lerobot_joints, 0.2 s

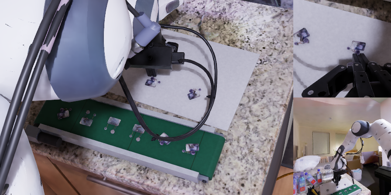R joints -5 32 2 -119 -2 151 4, 584 -22 28, 0 0 -100, 9 100 0, 8. Camera 9 -204 863, 51 19 -84, 10 -98 -16
{"j1.pos": -4.6, "j2.pos": 31.8, "j3.pos": 2.4, "j4.pos": -118.9, "j5.pos": -1.9, "j6.pos": 150.5, "j7.pos": 4.4, "grip.pos": 9}

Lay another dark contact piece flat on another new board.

{"j1.pos": -4.5, "j2.pos": 31.5, "j3.pos": 2.3, "j4.pos": -120.2, "j5.pos": -2.0, "j6.pos": 151.3, "j7.pos": 4.4, "grip.pos": 0}
